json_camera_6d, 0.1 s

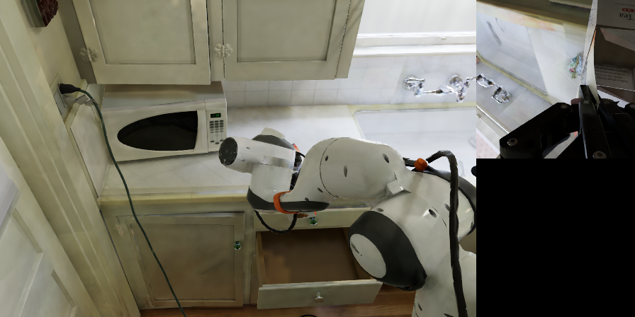R 174 27 1172, 59 13 80, -78 35 52, 4. Camera 1064, 0 -73 -69
{"arm": {"position": [0.174, 0.027, 1.172], "rotation": [0.218, 0.927, -0.305, -0.781, 0.353, 0.516], "gripper": 0.004}}

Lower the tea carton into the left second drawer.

{"arm": {"position": [0.183, 0.017, 1.148], "rotation": [0.242, 0.935, -0.258, -0.770, 0.347, 0.536], "gripper": 0.000}}
